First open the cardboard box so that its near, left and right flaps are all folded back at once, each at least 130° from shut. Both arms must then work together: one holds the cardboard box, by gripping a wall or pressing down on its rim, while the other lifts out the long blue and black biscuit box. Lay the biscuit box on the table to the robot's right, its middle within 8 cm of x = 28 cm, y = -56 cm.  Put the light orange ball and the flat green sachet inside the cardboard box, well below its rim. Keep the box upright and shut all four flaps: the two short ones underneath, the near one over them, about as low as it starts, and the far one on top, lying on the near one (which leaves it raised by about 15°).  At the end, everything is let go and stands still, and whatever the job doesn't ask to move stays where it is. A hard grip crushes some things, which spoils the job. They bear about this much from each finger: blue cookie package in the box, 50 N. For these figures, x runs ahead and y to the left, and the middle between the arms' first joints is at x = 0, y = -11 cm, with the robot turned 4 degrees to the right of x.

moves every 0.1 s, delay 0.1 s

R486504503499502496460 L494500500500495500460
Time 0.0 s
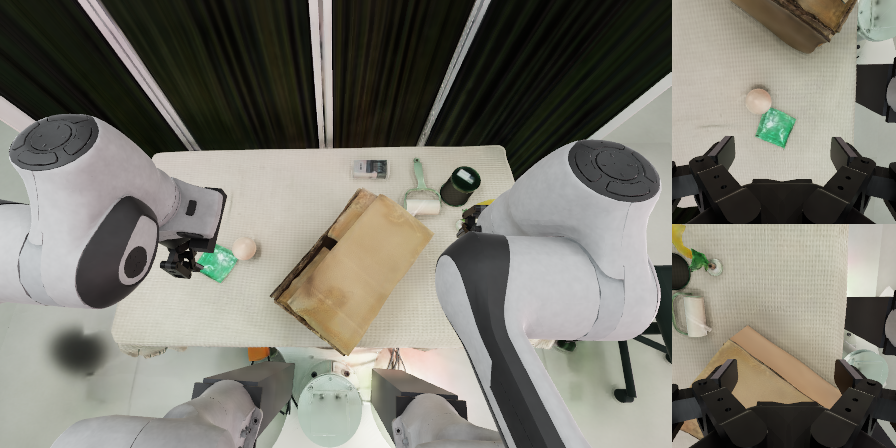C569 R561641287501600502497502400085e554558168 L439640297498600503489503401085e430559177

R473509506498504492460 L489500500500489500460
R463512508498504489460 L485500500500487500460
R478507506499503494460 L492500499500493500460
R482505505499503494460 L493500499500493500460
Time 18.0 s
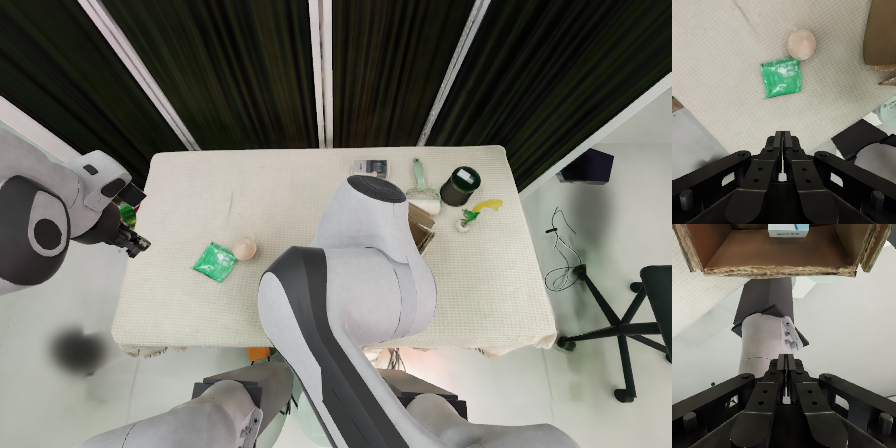C569 R481645251465582455579500438001e557553182 L409640297500600500578500438001e441557183

R506508510507497487540
R511508518508495485540
R515505525507496487540
R520503528505497490540
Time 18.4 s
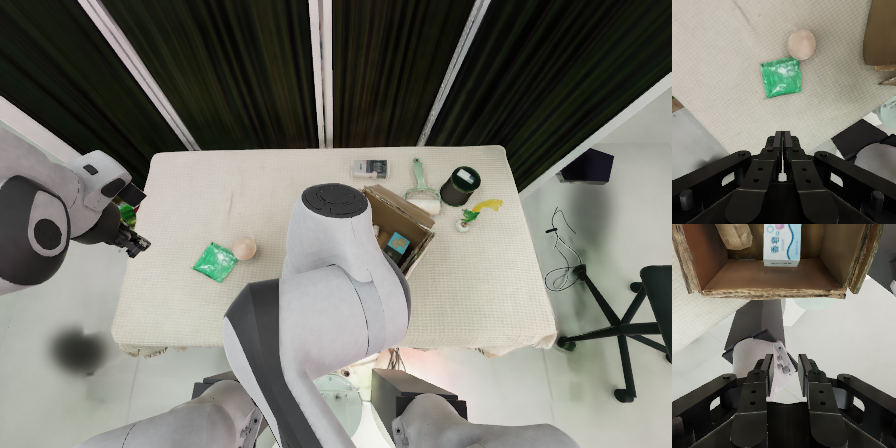C569 R486649258484592464581491442033e555553183 L409640297500600500578500438001e441557183

R519504528504497489533
R517504526505496488524
R518503526505496488515
R519503527505497489506 L514504494500499498499
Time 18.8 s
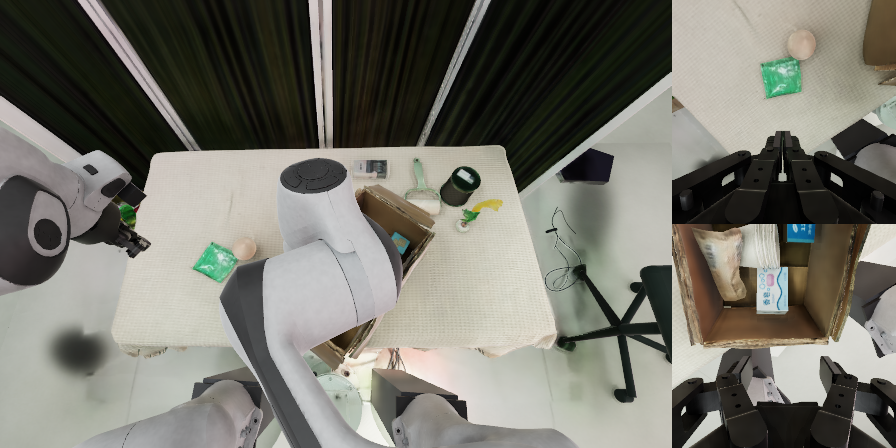C569 R495650269501595470581482445066e552552189 L409640297500600500578500438001e441557181

R519503527505497489500 L527508489500500496499
R517503526505497489500 L534509486500500496499
R518504527505496489500 L532508487500500496499
R519505529505496488500 L532508488500500496499
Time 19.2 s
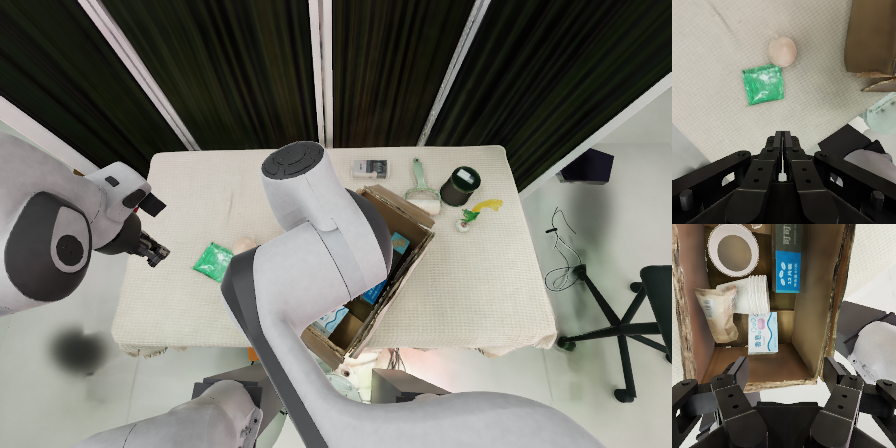C569 R503652280517596477580473447066e549551196 L421643292505600499578495438001e441560177

R518504527505497489500 L531509489500500496499
R516505526505497489500 L532508488500500497499
R517506526506496488500 L532508487500500496499
R516507524506497488500 L532508487500500496499
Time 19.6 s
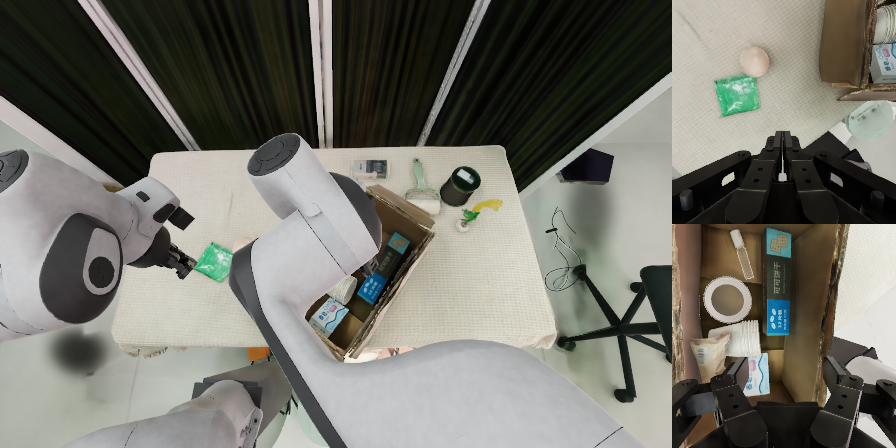C569 R512654291535593486578463449066e547551204 L434647287511599498577491437001e440563171

R514511523505498491500 L531509487500500496499
R514514522504497492500 L532509488500500496499
R514516521503497492500 L532508488500500496499
R511523518502499495500 L530508489500500496499
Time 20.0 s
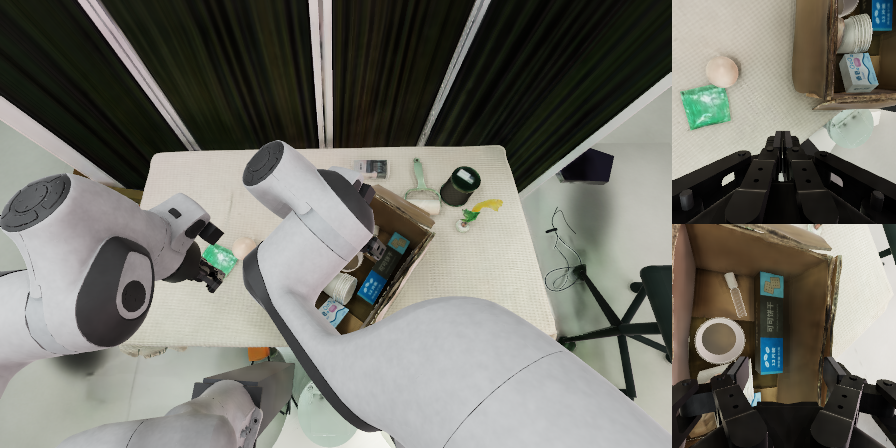C569 R518660300547588493575456449066e546551212 L447651282517599498576485437001e438566165

R509528516 L529508489500500496499
R509530514 L528509490500500496499
R507520509 L520506493
R503516507 L515506494
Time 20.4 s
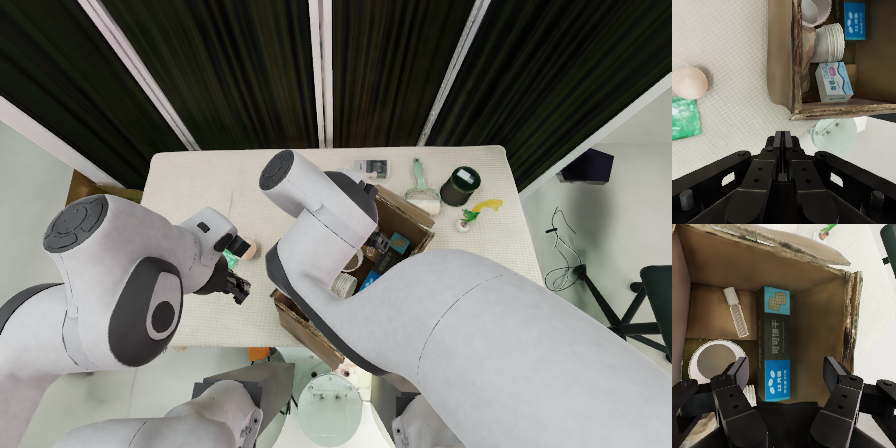C569 R522671305548588494574456449066e546553221 L457654278522598497575481437001e436568162

R502514505 L513507495501500499499
R502518505 L514508495
R503516504 L511507496e501503496
R502510504 L509505497500500499499e504502498
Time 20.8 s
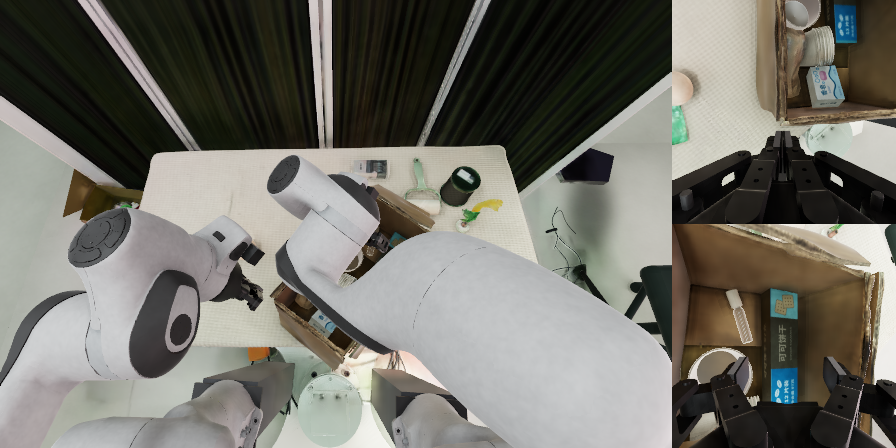C569 R523677307548588494574456449066e546554226 L462656276523597497575481437001e434569161

R501507502 L507504498
R501507502 L505504498
R501508502 L505503498
R502508503 L507503498
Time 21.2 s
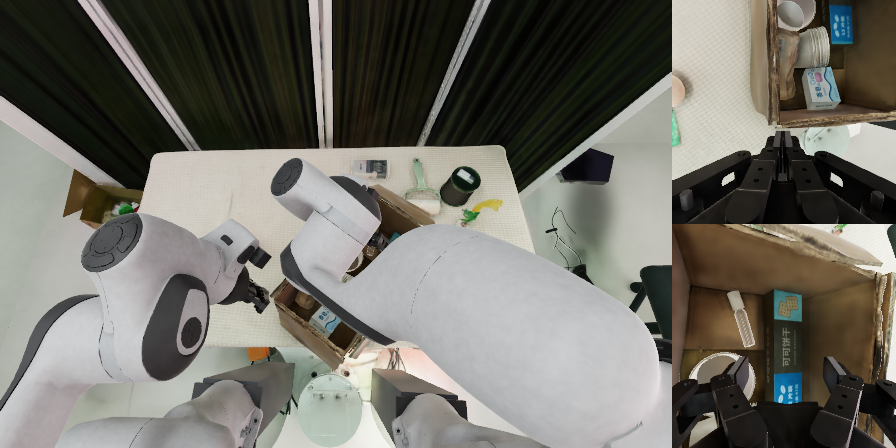C569 R523680308548588494574456449066e546555229 L465658275523597497575480437001e435570161

R501508503 L506503498
R501504502 L504503498500499499499
L502502499
hold
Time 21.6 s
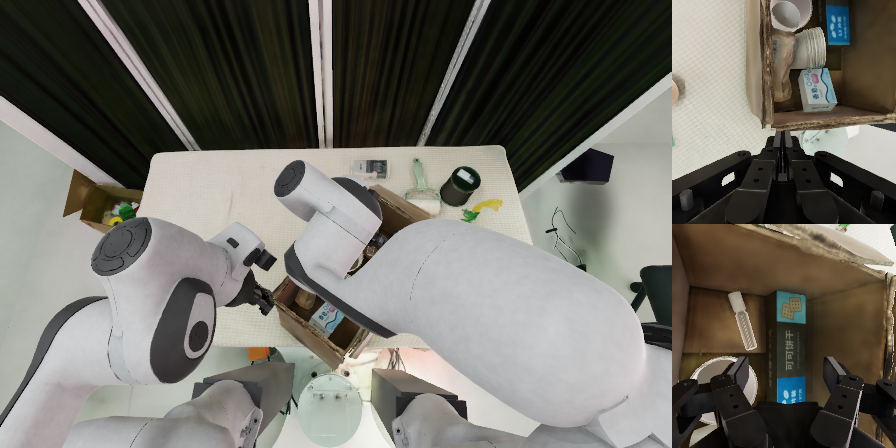C569 R524682309548588494574456449066e546555231 L466659274524597497575479437001e435570160

Le503502498
Le503502498
hold
hold
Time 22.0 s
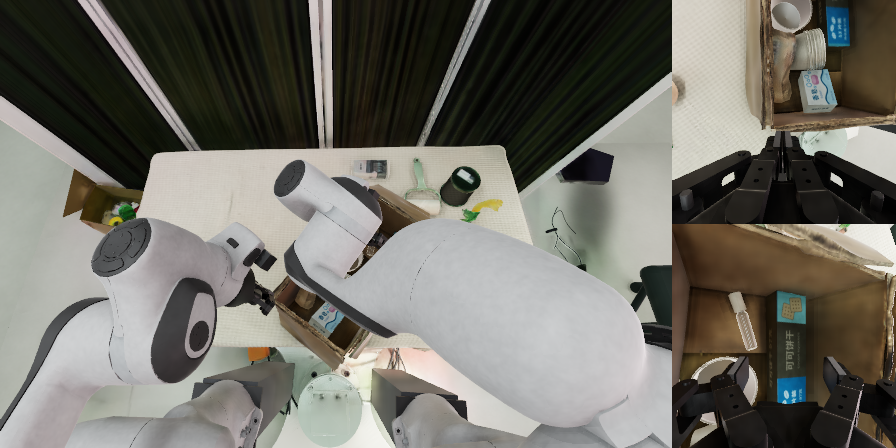C569 R524682309548588494574456449066e546555231 L466659275524597497575479437001e435570160

hold
L506506498
L510511496
L512513496
L509510498
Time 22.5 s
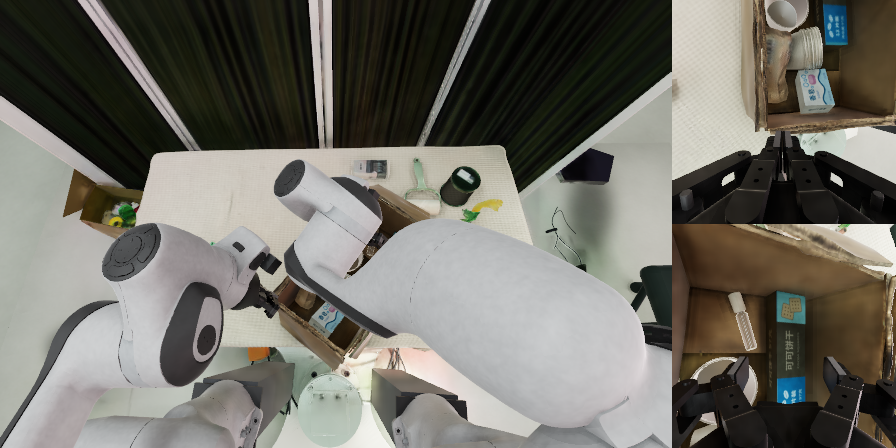C569 R524681309548588494574456449066e546555231 L469662273524597497575479437001e435570160

L507507499
L506507499
L506507499e505500500
L506506499e506500500
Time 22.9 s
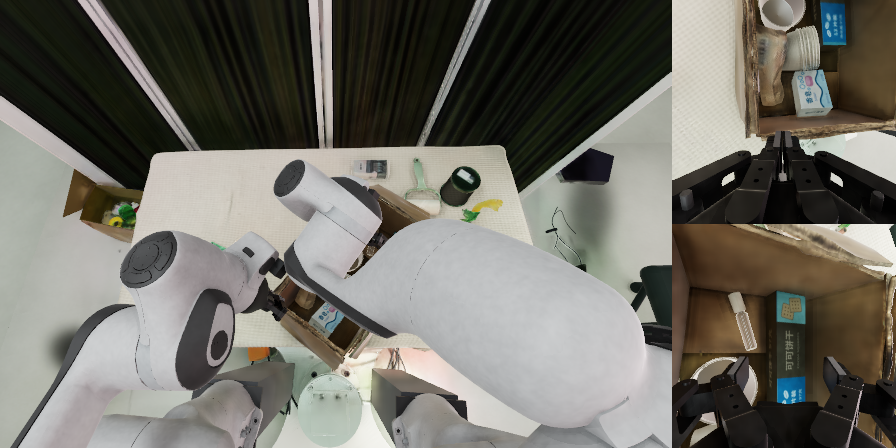C569 R524681309548587494574456449066e546555231 L472664272525597497575479437001e434569161

L505506499
L503505500
L502503500
L502502501
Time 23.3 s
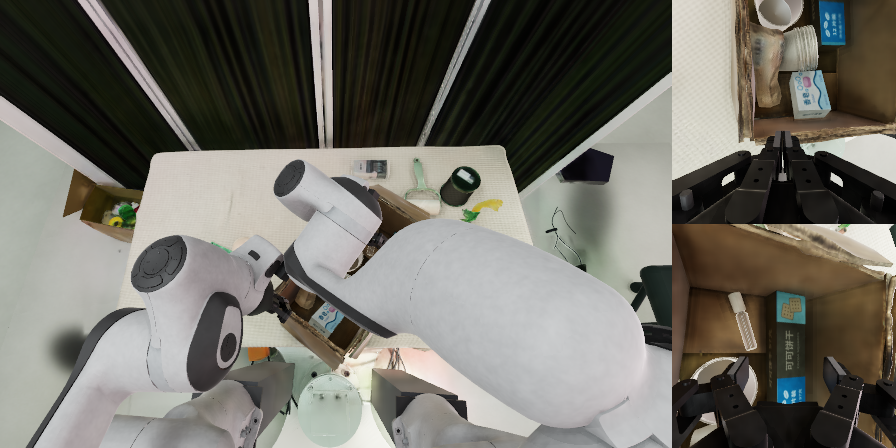C569 R524681309548587494574456449066e546555231 L473666272524597497575479437001e435569161

hold
hold
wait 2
R508513499 L501508500
R515526498 L500516500
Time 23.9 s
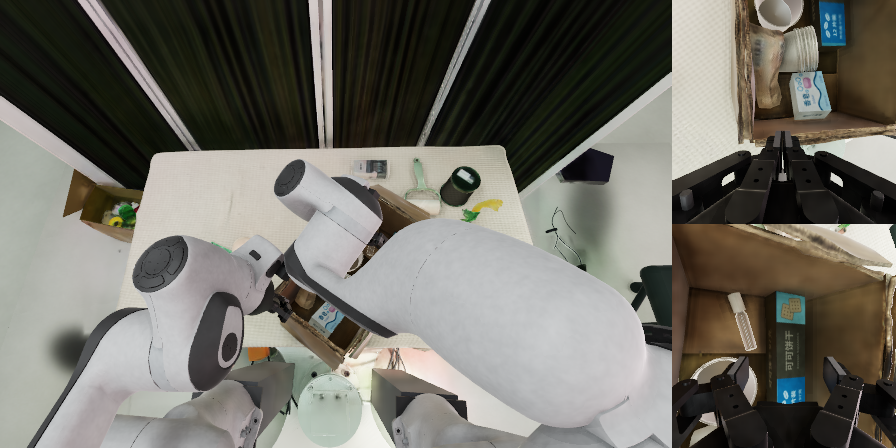C569 R524682308548587494574456449066e547556232 L473667272524597497575479437001e435568162

R521536498 L499521501
R513522501 L499512502
R511517501 L501506501
R513521500 L501504500
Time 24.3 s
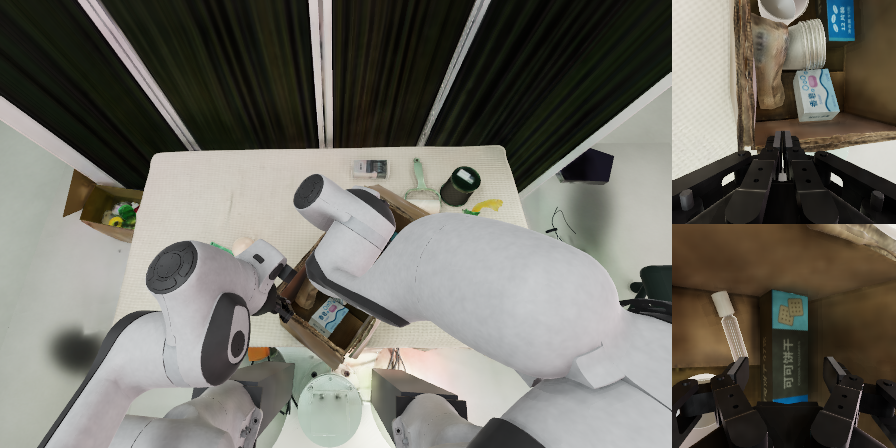C569 R531692308548587494574456449066e548557237 L473672272524597497575479437001e436565166

R512521498 L500505500e507501500
R510520500 L500505501e509500501
R508514502 L499505501
R507513500 L499505501
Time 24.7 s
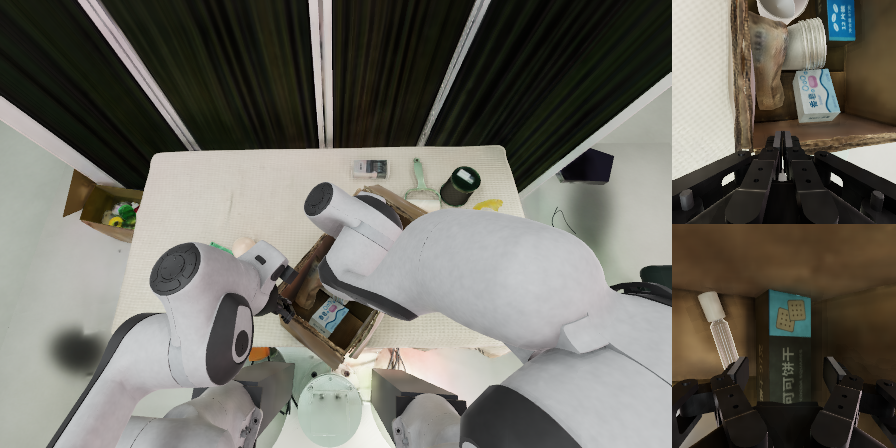C569 R535700307548587494574456449066e548559240 L473674272524597497575479437001e437565166

R507516499 L499505501
R506511501 L499505501
R506512500 L499505501
R506512500 L499505501
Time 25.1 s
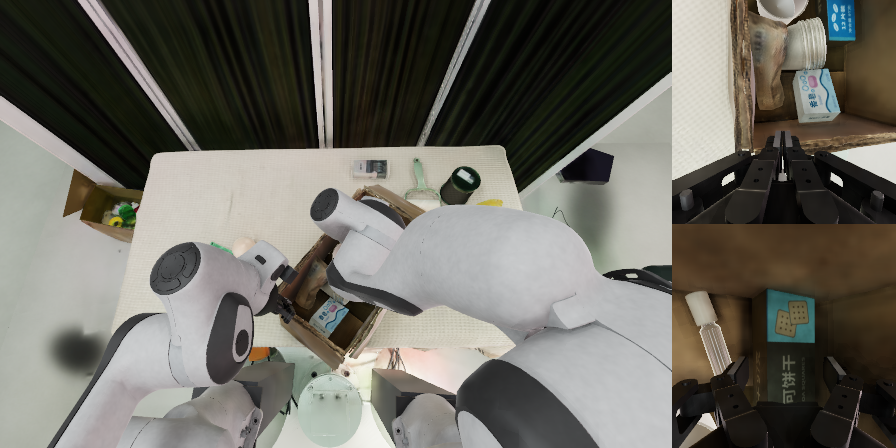C569 R538705307548587494574456449066e549561243 L473674272524597497575479437001e438566166

R502509500501501501494 L499505501e508501500
R501508501501501502494 L499505501e509501500
R500509501 L498505501
R500507501 L497505502
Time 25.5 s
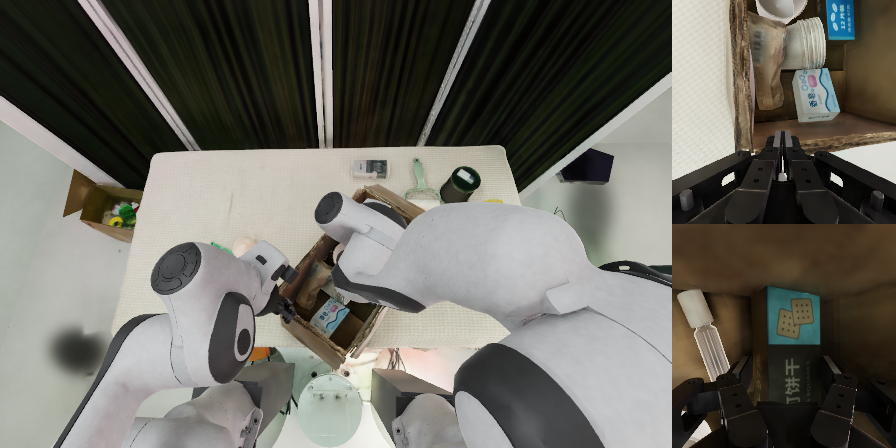C569 R539708307547588494574457448060e550561244 L474674272525597497575479437001e440566165

R496507502505501508500 L497505502
R493506504510503514500 L497505502
R496506502507501512470 L497505502
R501504498501500503470 L497505502e505500501
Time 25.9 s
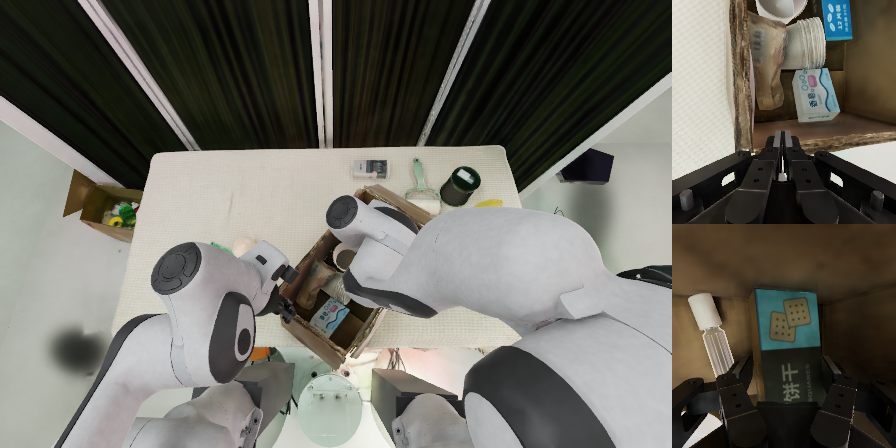C569 R537710308536593501577471443056e551560243 L474674272525597497575479437001e440566165

R499501501499500499474 L497505502e505500501
R500502500500501500482 L497505502
R501502499500501501484 L497505502
R501502499500501501484 L497505502
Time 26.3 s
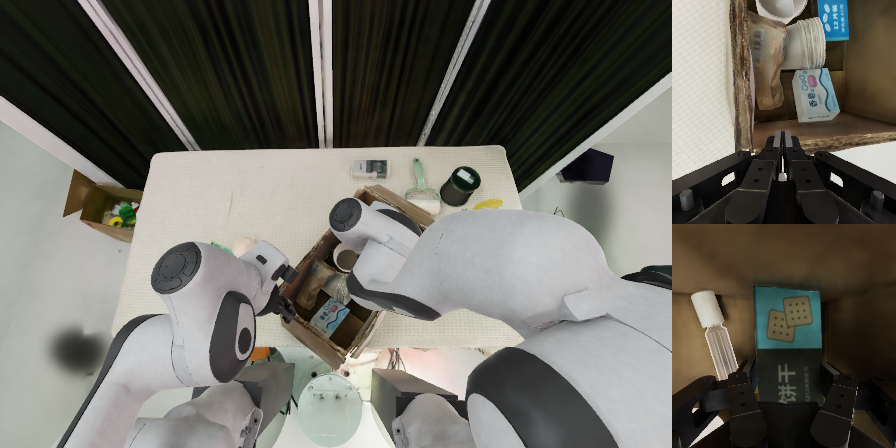C569 R537709308536593501577471444047e551560243 L474674272525597496575478437001e441566165

R501502499500500500484 L497505502
R501502499 L497505502
R501502499 L497505502
R501502499 L497505502
R501502499 L497505502
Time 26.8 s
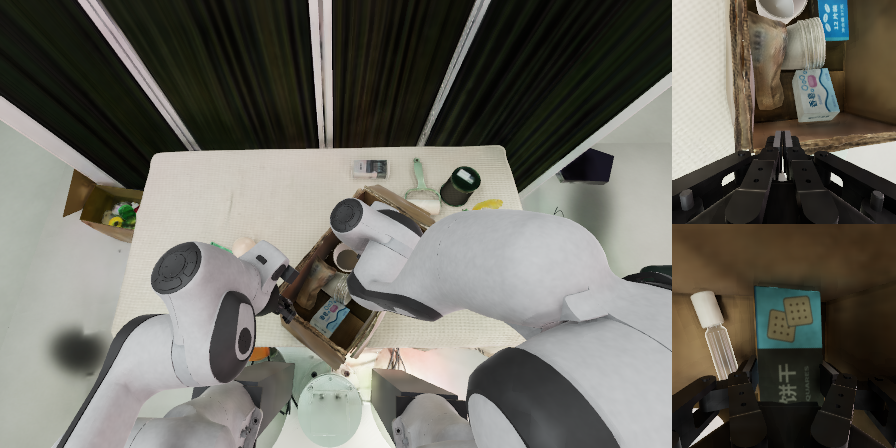C569 R537709308536593501577471443046e551559241 L474674272525597496575479437001e441566165

R501502499 L497505502
R501502499 L497505502
R501502499 L497505502
R501502499 L497505502
R501502499 L497505502
R501502499 L497505502
R501502499 L497505502
R501502499 L497505502
R501502499 L497505502
R501502499 L497505502
R501502499 L497505502
R501502499 L497505502
R501502499 L497505502
R501494500 L497505501
R500485500 L497505501
R497471499 L497505501
R493462498 L497505501
R493471496 L497505501
R495474497 L497505501e508502499
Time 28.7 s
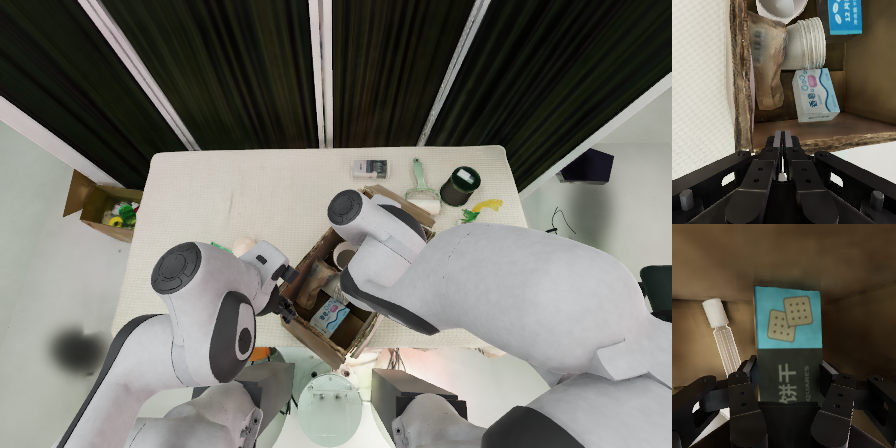C569 R535697308536593502577471443046e550556232 L474674272525597497575479437001e441567165

R496471497 L497505501e509503499
R496468498 L497505501
R497466498 L497505502
R498468498 L497505502
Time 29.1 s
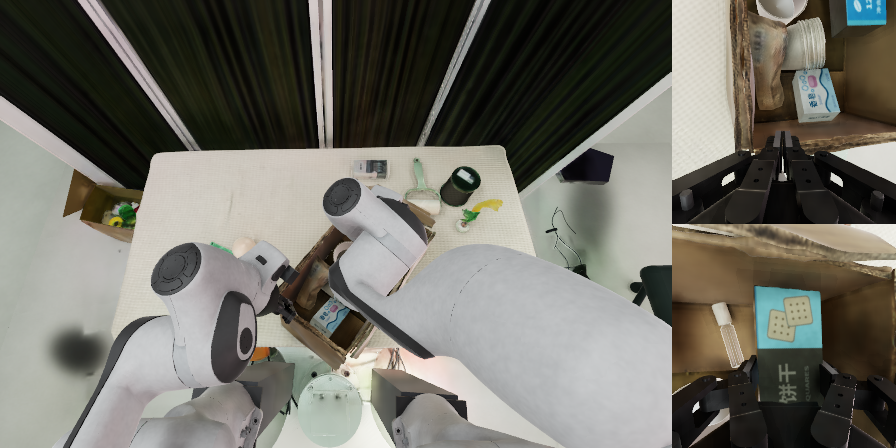C569 R534686307536593501577471443046e549553222 L474674272525597497575479437001e443568164

R499462499 L497505502
R498474499 L497505502e507501501
R497477498 L497505501e509502500
R498474499 L497505501
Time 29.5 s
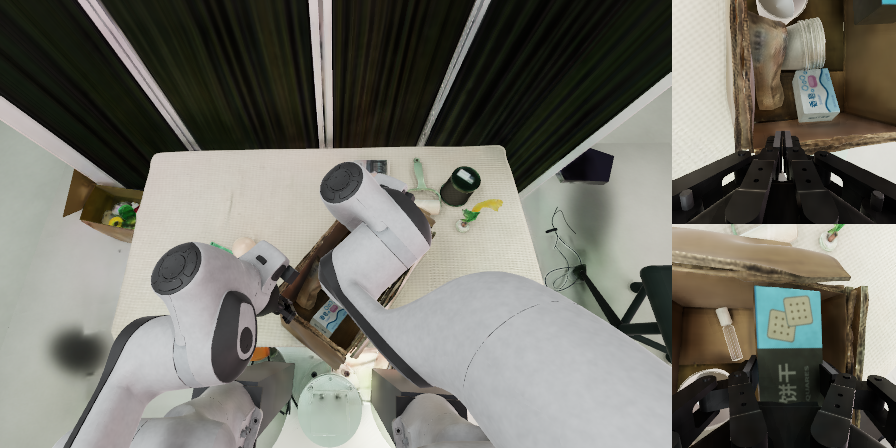C569 R534676307536593501577471443046e549551212 L474674272525597497575479437001e444568164

R499459500 L497505501
R498471498 L497505501
R504479496 L497505501
R511478497 L497505501
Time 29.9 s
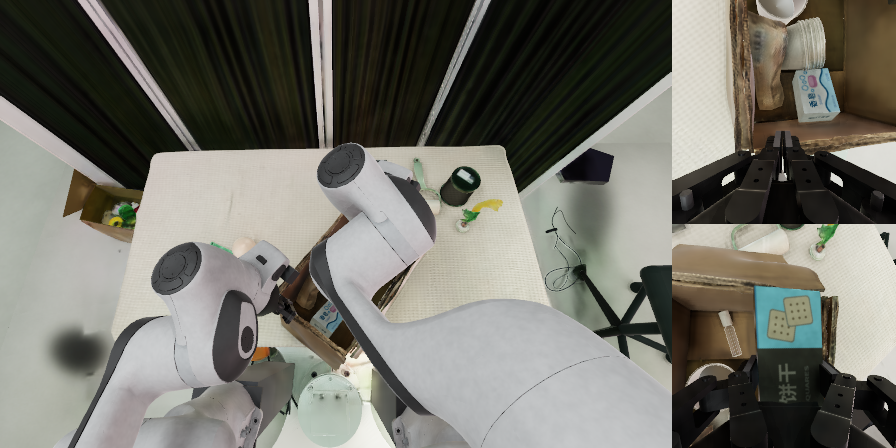C569 R535664307536593501577471443046e549551204 L474674272525597497575479437001e445569163

R513468497 L497505501e508502500
R519480493501500501490 L497505501e509503499
R527500491500500502490 L497505501
R537508491501499502490 L497505501
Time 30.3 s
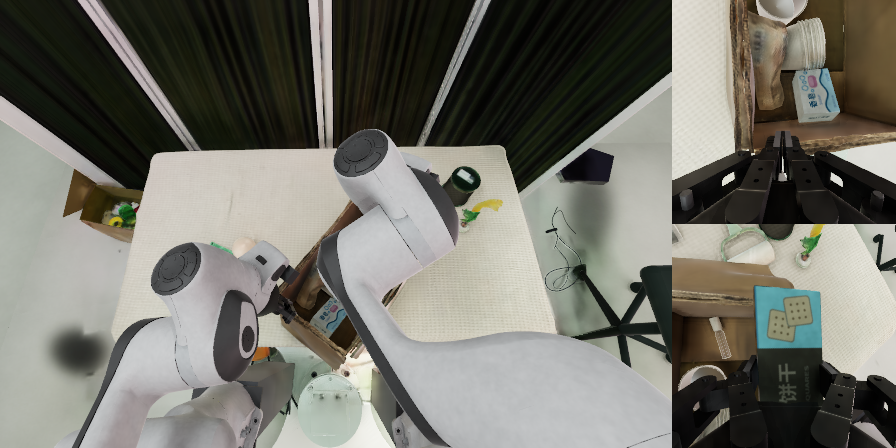C569 R543657304535594501577471443046e550551197 L474674272525597497575479437001e447569163

R521501496 L497505501
R518497495502499501490 L495490502
R523500494 L494475503
R537503492501500502490 L494462503
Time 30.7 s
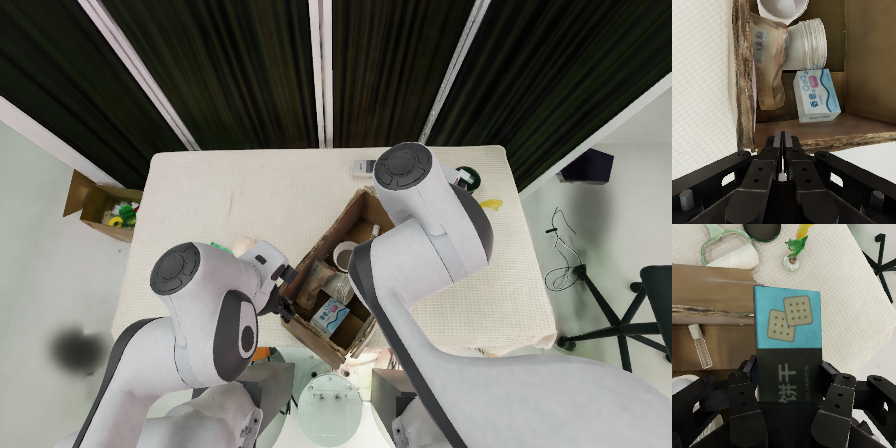C569 R554658302534594502577474443046e551551192 L473670273525597498575480437001e448571161

R522501495 L497475500e510514488
R518500495 L488492504499496498499e513503501
R523501494501499501490 L478500510498492496499
R537503492 L472496514498490495499
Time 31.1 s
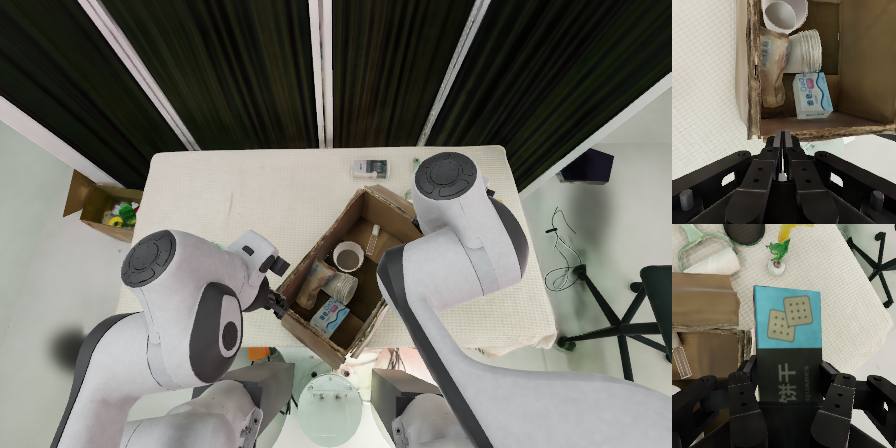C569 R565660299532595503578475442046e552552189 L468663275527596499578477442001e451574159

R523502495 L484497508498495498499
R517504496502499500490 L484500508499495498499
R521507496 L478503511498491496499
R536510492502500502490 L467505516498488495499
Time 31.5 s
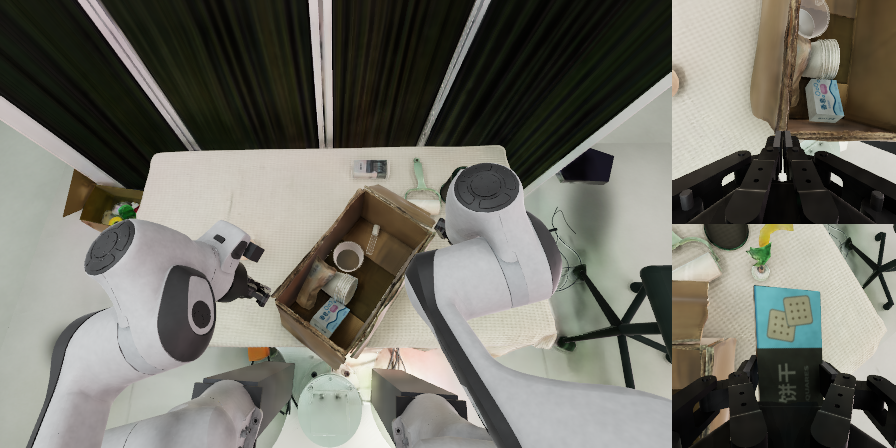C569 R575662297531595504578477442046e552552186 L461663279532595500583472452001e454570165

R522505496 L479504510498494497499e511488522
R517507497 L484503509499494497499e508491519
R519513496 L482505510498491496499
R531520494 L470511514498489495499
